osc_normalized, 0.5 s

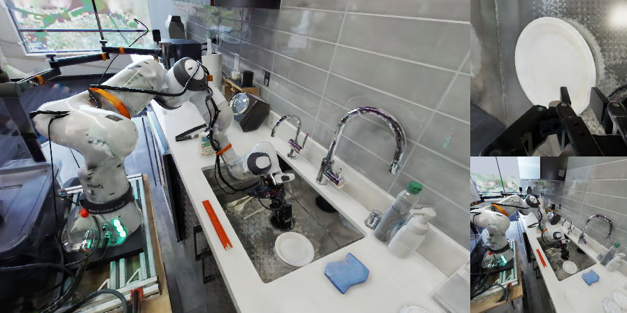R 582 -109 59, 4 -67 -74, -3 74 -67, 29. Camera 127 -585 811, 34 75 -57, 92 -38 5

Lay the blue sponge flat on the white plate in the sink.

[-0.010, -0.465, 0.588, 0.511, 0.018, -0.010, -0.99]
